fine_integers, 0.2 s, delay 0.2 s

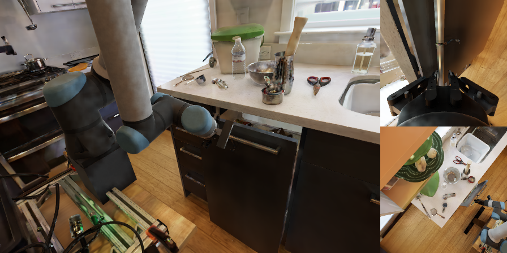R 367 -221 -75, 68 34 -65, -69 0 -72, 28. Camera -165 -643 369, 60 62 -51, 65 -74 -13
36705,-22147,-7548,-17529,15103,-4057,2769

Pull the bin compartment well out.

33693,-22183,-7626,-17650,15247,-3929,2756
